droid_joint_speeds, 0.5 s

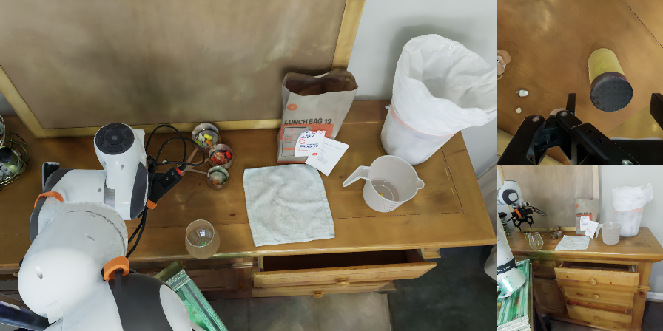R joints 21 -15 59 -150 31 149 -44, 100 454 880, -3 20 -98, -99 -15 0, 73. Camera 55 -67 1871, 28 35 -89, 79 -62 0

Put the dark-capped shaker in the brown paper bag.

[-0.08, 0.12, 0.09, -0.02, -0.09, 0.12, 0.06, 0.16]
